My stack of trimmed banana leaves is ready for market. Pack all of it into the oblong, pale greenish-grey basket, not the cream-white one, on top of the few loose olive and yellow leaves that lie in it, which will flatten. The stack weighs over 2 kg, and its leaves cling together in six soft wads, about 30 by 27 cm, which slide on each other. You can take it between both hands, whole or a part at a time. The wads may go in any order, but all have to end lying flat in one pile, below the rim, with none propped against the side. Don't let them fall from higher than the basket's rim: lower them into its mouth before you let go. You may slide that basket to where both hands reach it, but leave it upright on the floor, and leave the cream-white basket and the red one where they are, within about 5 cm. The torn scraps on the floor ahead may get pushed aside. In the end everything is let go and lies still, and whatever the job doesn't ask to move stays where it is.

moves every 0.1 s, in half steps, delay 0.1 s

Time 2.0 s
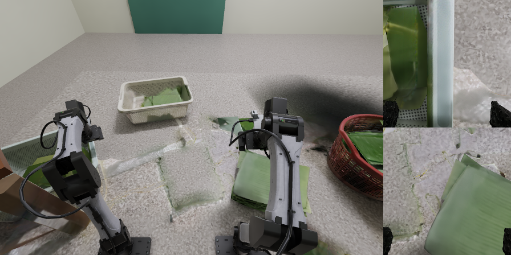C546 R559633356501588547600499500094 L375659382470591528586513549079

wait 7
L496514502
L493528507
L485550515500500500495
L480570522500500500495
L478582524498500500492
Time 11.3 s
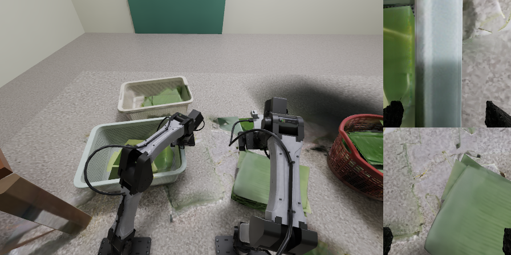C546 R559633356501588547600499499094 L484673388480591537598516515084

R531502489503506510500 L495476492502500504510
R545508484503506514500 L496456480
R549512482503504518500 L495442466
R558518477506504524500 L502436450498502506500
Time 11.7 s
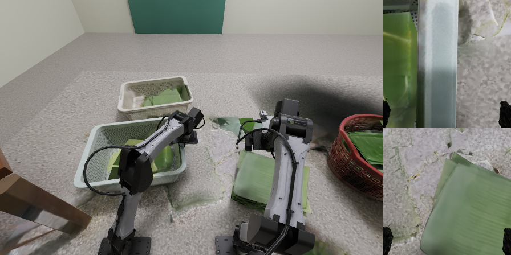C546 R570634353501588548599505489094 L486667389482590540598512516094

R564522477508504527500 L507430439496504504500
R570530474508504529500 L525438440496504498500
R568536478509502531500 L540448443498502494500
R568542478509500533500 L562468449497502488500
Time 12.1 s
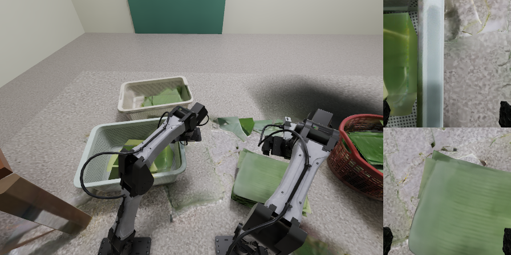C546 R584637348498586551597515479094 L492657384488590542599506515094

R568546478511500535500 L583486453497502482500
R568550476511502537500 L603504460494502476500
R566552475511502537500 L616526467490500473500
R566554475515504535500 L626550474484500471500
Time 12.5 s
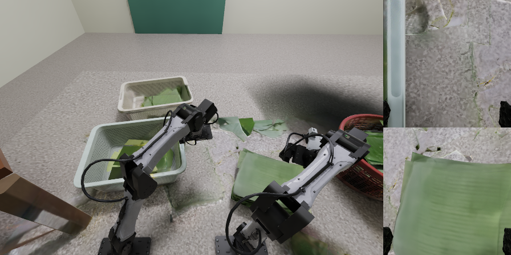C546 R601645344490584554591529471094 L508648377505589546598488513094

R568550476519508533500 L631568477481500469500
R568546478521510532500 L635574483481502467500
R571546480522510530500 L639570487485502463500
R569542486520508526500 L646568496487502459500
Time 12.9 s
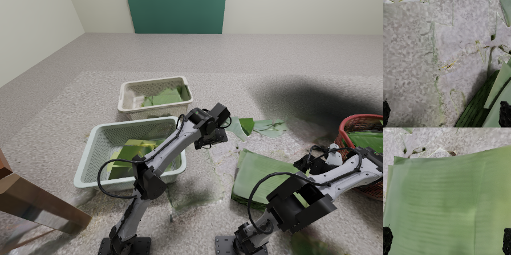C546 R615656338482579558582545464094 L526654373522590539595471514094

R565534489520508522500 L650568500487502457500
R552526494517506517500 L645574502485504457500
R540524497515504517500 L639574505483506459500
R524522500511500515500 L619568505485508463500
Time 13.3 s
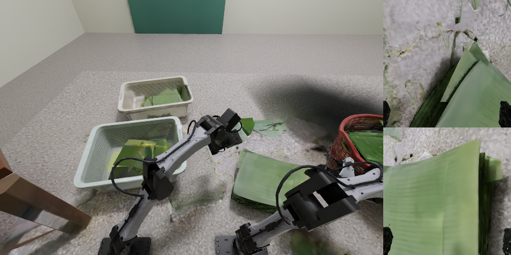C546 R626665335478575562575553461094 L545660372542585532586451516094

R516518503509498511500 L605566506487508469500
R502510504509498509500 L581558504492508479500
R496502504507498507500 L562558501493506487500
R496496504509498507500 L544556500496506494500
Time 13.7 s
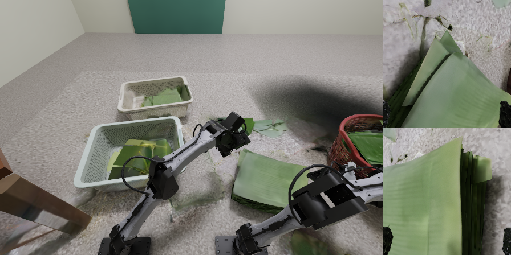C546 R628668334476575562574555462094 L556663373555579527578440518094

R496496504509498507500 L532550499
R496496504509498507500 L524544500
R494492504509500507500 L520546500
R494490504508500505500 L518546501
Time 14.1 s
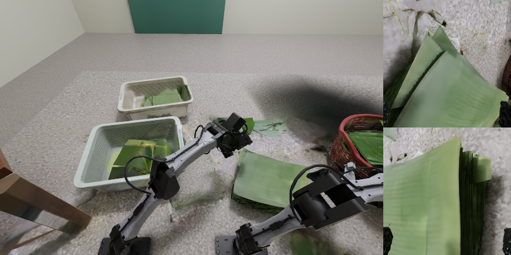C546 R629669335476574563574556463094 L558664373557578526576438518094

R494492504506500506500 L516548501
R492494503504500506500 L512548499498502506500
R492496503502500506500 L508540499498502506500
R492498501 L502524500
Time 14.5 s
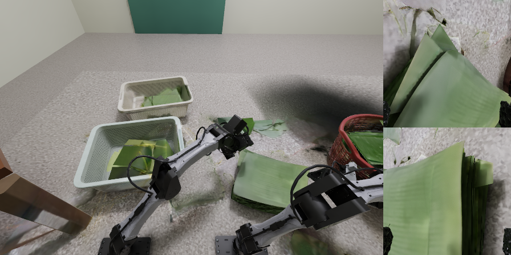C546 R628668335475572565573558464094 L560669373557579525577439518094

R494500498 L498510502
L496500502
L496498502
L496498502
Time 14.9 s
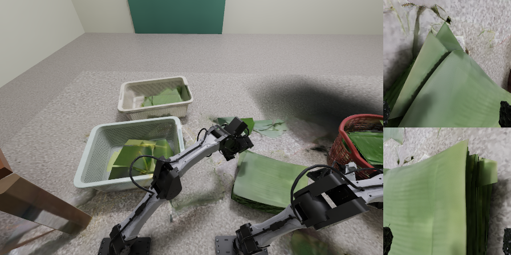C546 R628668335474571565573559464094 L561670373556579525577439518094

L496498502
L496498502
L496498502
L496498502
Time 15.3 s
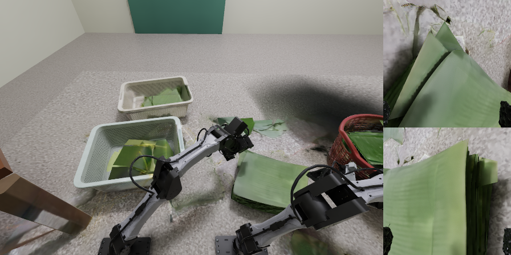C546 R628668335474571565573559464094 L561670373556579525578439517094

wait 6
R500516500 L498516500
R502532500 L498534500
R502558500 L500558500
R508576499 L504544504505500492500
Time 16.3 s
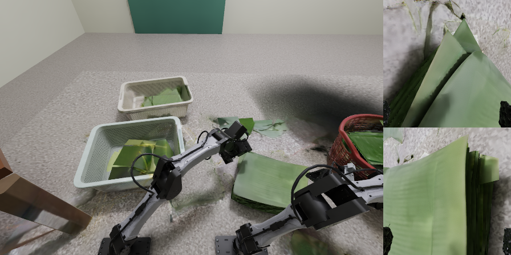C546 R626671335472571564571560464094 L559683371550584520582446520094

R510582501 L515514511511500483500
R512580505501500492500 L523490514514500479500
R505568510501500492500 L529500508509502483500
R499556514501500492500 L530510498501504488500
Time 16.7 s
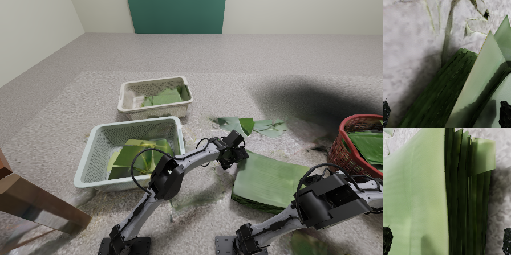C546 R625682334471571564570561464094 L560690372555581523579442518094

R490540521501500492500 L533514487493508493500
R484526523501500492500 L541522481489510493500
R484512525501500492500 L542520479487510493500
R488510521497498488500 L536520473488510497500
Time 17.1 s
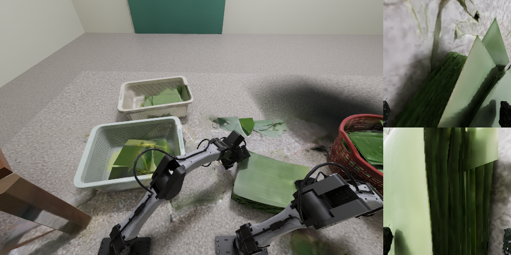C546 R622686336471569567569563464094 L564690373558579522577438517094

R495510514495498488500 L524520470488510501500
R501510510495498488500 L516520469488508501500
R505510508493498489500 L508520471488506503500
R505510508493496489500 L506520471488506503500
